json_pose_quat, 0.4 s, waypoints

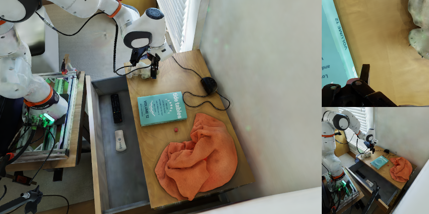R 530 121 116, -3 -1 -100, 19 98 -2, 71. Camera 518 -530 967, 3 46 -89, 100 -7 -1
{"arm": {"position": [0.530, 0.121, 0.116], "rotation": [0.014, -0.095, -0.995, 0.007], "gripper": 0.071}}

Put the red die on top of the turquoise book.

{"arm": {"position": [0.563, -0.019, 0.102], "rotation": [0.015, -0.153, -0.988, 0.003], "gripper": 0.056}}
